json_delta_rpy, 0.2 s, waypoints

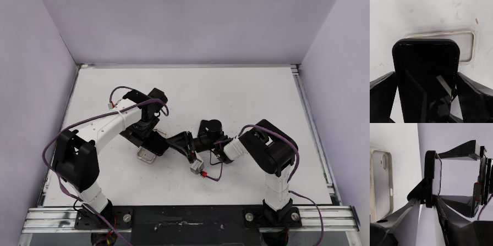R 253 66 118, -21 97 -11, 4 12 99, 17. L 284 169 133, 22 36 -91, 86 -51 1, 75. Camera -165 3 966, 52 1 -86, -1 -100 -1

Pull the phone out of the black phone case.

{"right": {"position": {"x": 0.7, "y": 2.8, "z": 20.8}, "rotation": {"roll": 2.0, "pitch": -1.6, "yaw": 0.4}, "grip": 0.00}, "left": {"position": {"x": 0.7, "y": -0.2, "z": 0.0}, "rotation": {"roll": -0.1, "pitch": -0.2, "yaw": 0.1}, "grip": 0.41}}
